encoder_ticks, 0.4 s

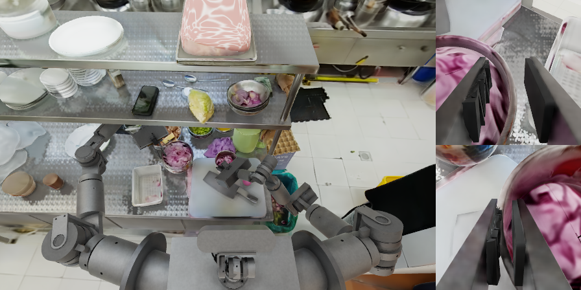R joints 141 -92 -121 -97 17 97 10, 440 25 131, 52 53 -67, 71 -70 0, 6. L joints 0 55 10 -40 45 -112 -65, 495 320 170, -63 -44 -64, -57 82 1, 23. Camera -102 37 1184, 55 -1 -84, -1 -100 0
3648,1004,666,949,2243,3156,2165,6,2049,2672,2160,1593,2564,773,1311,23

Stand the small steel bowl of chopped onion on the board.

3613,1057,675,936,2267,3116,2148,0,2049,2672,2160,1593,2564,773,1311,22
